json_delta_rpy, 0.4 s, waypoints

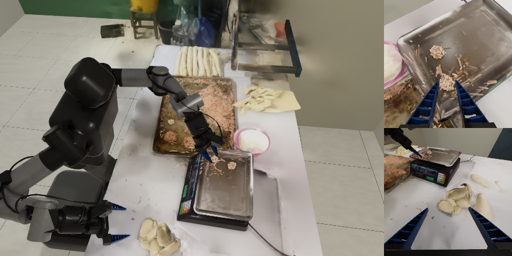R 243 -416 157, 75 30 -59, 38 -93 1, 101. L 557 -63 121, 48 -32 -82, -56 -83 -1, 38. Camera 535 -795 1155, -7 66 -75, 99 10 0

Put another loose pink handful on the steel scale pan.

{"left": {"position": {"x": -21.5, "y": 30.4, "z": 56.4}, "rotation": {"roll": -1.3, "pitch": -1.4, "yaw": -5.8}, "grip": 0.39}}
